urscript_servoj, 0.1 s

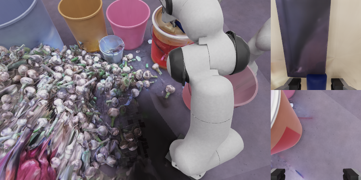R joints 0 -44 1 -156 -1 118 44, 337 -376 358, 11 -2 -99, 4 -100 3, 78. L joints -29 35 -26 -69 5 86 18, 433 -118 340, -29 11 -95, -43 -90 3, 40. Camera 189 563 900, 28 -33 -90, -77 -63 -1
servoj([0.0055, -0.7674, 0.0191, -2.7238, -0.0138, 2.0665, 0.7719]) # right
rq_move(0) # right
servoj([-0.5036, 0.6147, -0.4567, -1.2062, 0.0943, 1.4952, 0.3106]) # left
rq_move(124) # left

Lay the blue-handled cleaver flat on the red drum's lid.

servoj([-0.4807, 0.5584, -0.4541, -1.1915, 0.0878, 1.4769, 0.3016]) # left
rq_move(126) # left
